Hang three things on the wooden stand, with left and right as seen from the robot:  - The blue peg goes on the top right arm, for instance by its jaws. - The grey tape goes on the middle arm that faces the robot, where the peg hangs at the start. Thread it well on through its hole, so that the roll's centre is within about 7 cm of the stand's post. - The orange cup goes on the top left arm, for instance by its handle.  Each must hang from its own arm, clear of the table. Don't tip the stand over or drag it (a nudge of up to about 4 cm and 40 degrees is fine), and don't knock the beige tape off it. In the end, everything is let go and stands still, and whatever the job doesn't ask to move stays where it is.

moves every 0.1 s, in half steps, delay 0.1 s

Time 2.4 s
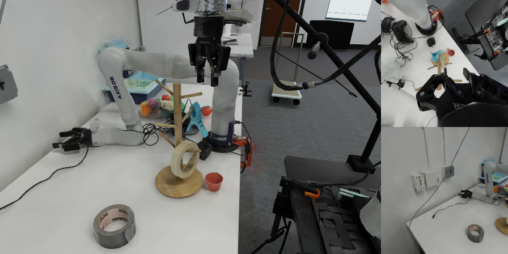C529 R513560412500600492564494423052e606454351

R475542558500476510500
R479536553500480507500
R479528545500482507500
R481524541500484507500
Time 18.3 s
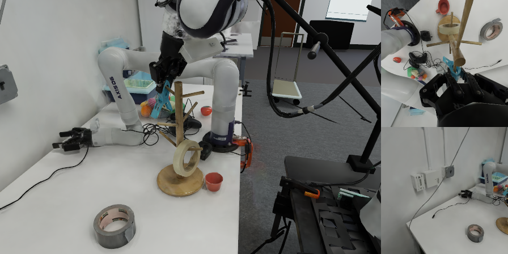C529 R482565421472593523437500422033e590458349

R498502504
R498502504
R498502504
R498502504
R498502504
R498502504
R497502502
R497502502
R497502502
R498502504
R498502504
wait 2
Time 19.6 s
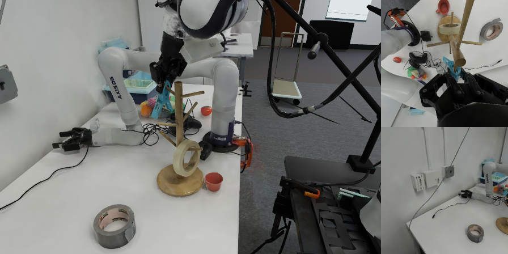C529 R482566421472593523437500422033e590458349

hold
R497498502
R498498501
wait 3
R500500500499500498516
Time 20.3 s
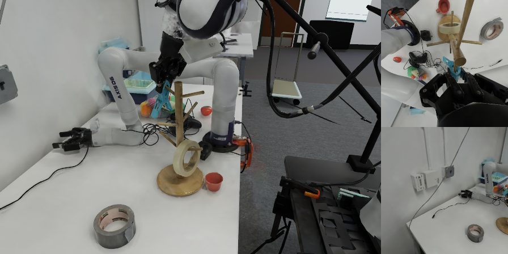C529 R482565422472593523437500422033e590458349

R500500500499500498516
R500500500499500498516
R502500499499500498510
hold
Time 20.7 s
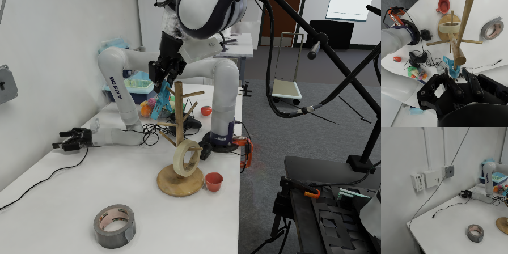C529 R482565422472593523437501422049e590458349

R503502498
R503502498
hold
hold
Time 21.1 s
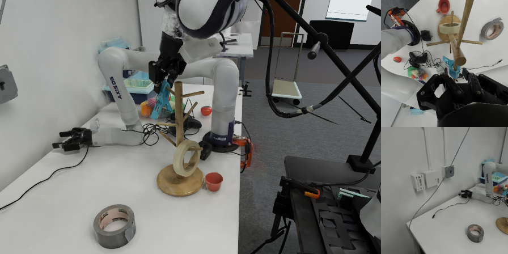C529 R482566422473593523437501422049e590458349

hold
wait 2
R508466491
R520434483
R519424469504494495500
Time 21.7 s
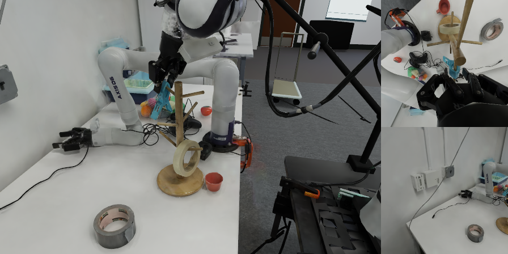C529 R482564422474594523437502422049e592457349

R517424453506490491500
R502460439510480480500
R487494432514474472500
R472522431518468467500
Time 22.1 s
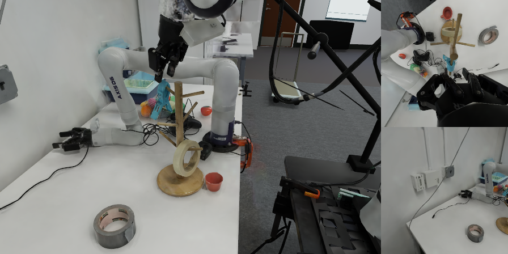C529 R484555415480595525445510417049e596456349

R463534436521468465500
R459540444523466463500
R458542449523466463500
R458544454524464462500
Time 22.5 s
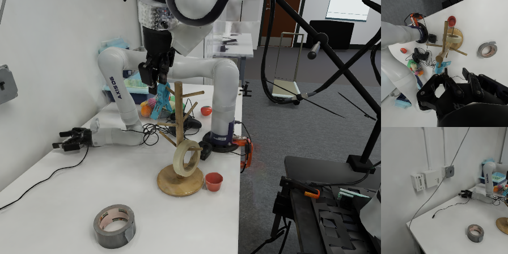C529 R479561404492595531462526411049e589458345

R461544457523460461500
R463552453517460463500
R463560450513460463500
R470550463507468470500
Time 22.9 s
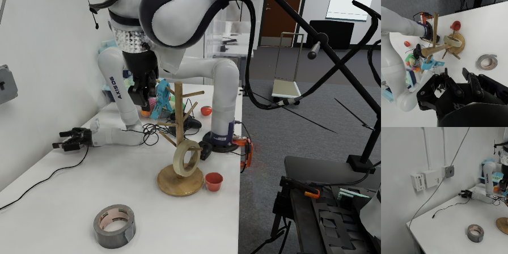C529 R475568395504592539484539409049e580462341

R474556465504470472500
R476562463501468472500
R480560463500470473500
R481568457497470472500
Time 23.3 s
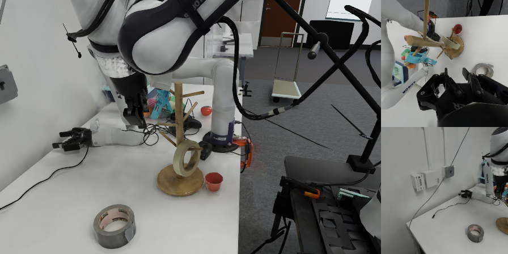C529 R472577389511590542502542409049e571467338

R480574453496470471500
R480568455494472472500
R478572454494472472500
R477576452495470469500
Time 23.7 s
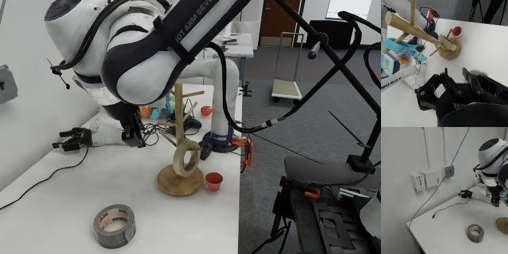C529 R471587383518588543519540410049e564473335

R480570455494472472500
R477574452494472472500
R475576449493470470500
R477566455493474473500
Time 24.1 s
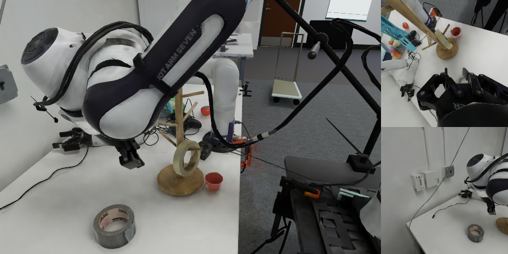C529 R469597375525586546537535414049e557481332

R474568452491470472500
R475572449490466470500
R478556459491472477500
R475560456491470474500
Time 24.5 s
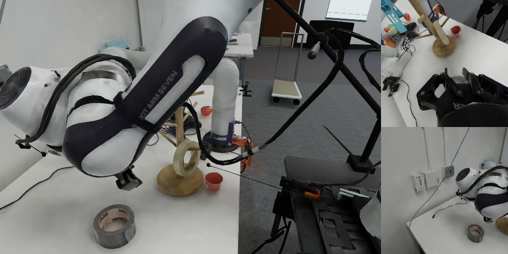C529 R467606368530583548553527420049e550489330

R473562453491466472500
R476550461492472476500
R473556460492470476500
R474554465493470478500
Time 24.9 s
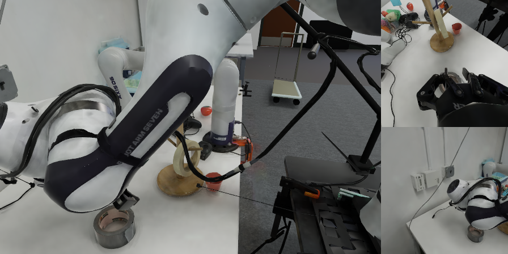C529 R465614361533580549566517427049e546497328

R474550465493470478500
R478538477497478485500
R480532480498480487500
R481526484498482487500
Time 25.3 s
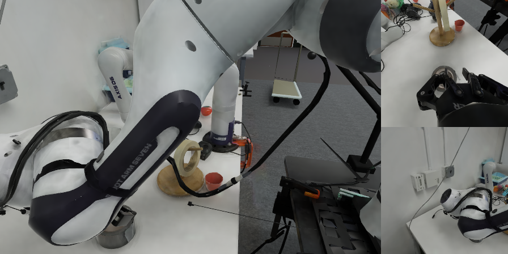C529 R463620356535579551575509434049e543505326

R483524483498482487500
R483524483497484490500
R484522485498484491500
R488520487498484491500
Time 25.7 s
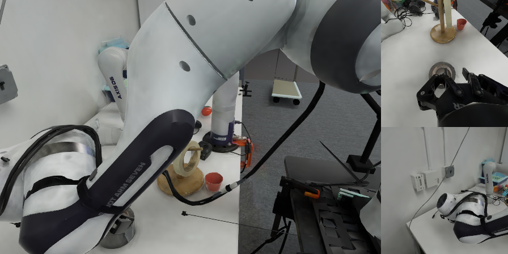C529 R462623354536577552579504438049e541510325

R488518487498486491500
R488518487498486491500
R488516491500488493500
R491512494499490496500
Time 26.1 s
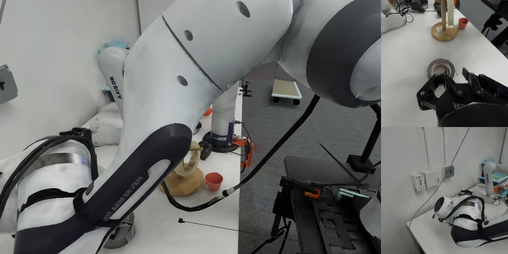C529 R462625352537576553581501442049e540513325

R492510499499492496500
R494506499499494498500
R494504499499494498500
R494504499499494498500
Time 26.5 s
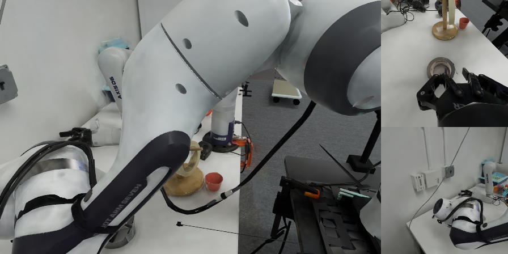C529 R461625351537576554582500443049e540514324

R494504499
R497504500
R498504501
hold
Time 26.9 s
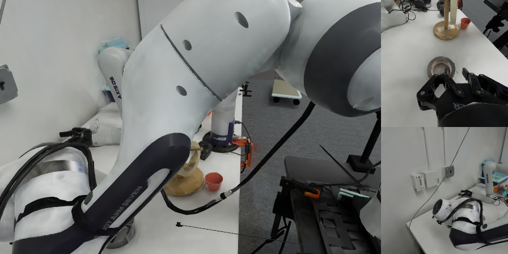C529 R461626351536576554583500445049e540515324

hold
hold
hold
hold
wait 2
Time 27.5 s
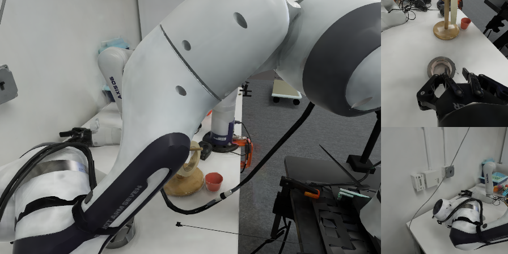C529 R461626351536576554583499445049e540515325

hold
R503516508500500500491
R509530516500500500491
R511540522500500500493
R510534517
R512530516
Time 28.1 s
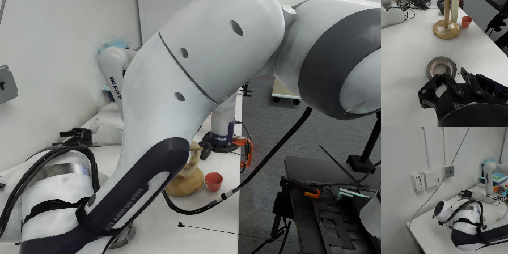C529 R461630354537576554583499445039e539516326

R511524512
R511520512
R513518511
R513518511
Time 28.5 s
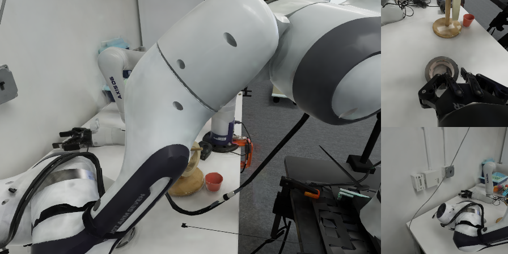C529 R462633355537576554583499445039e539518326

R513520511
R513520511
R512518509
R509512506
